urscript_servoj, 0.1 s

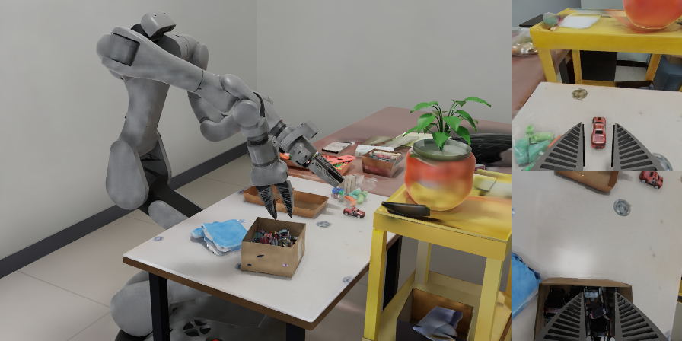R joints 62 -64 -150 -118 34 -23 41, 500 -230 120, 21 24 -95, 96 11 24, 36. L joints 68 17 18 -132 -54 65 50, 583 93 110, 82 -11 -57, -13 -99 0, 37. Camera 965 -1730 818, -32 88 -34, 94 34 0
servoj([1.0876, -1.1135, -2.6187, -2.0510, 0.5921, -0.3968, 0.7078]) # right
rq_move(178) # right
servoj([1.1881, 0.2995, 0.3080, -2.3085, -0.9478, 1.1420, 0.8785]) # left
rq_move(177) # left

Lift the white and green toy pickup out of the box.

servoj([1.0486, -1.0590, -2.5716, -2.0238, 0.6944, -0.4964, 0.7051]) # right
rq_move(176) # right
servoj([1.1947, 0.2794, 0.2993, -2.3122, -0.9174, 1.1608, 0.8572]) # left
rq_move(174) # left
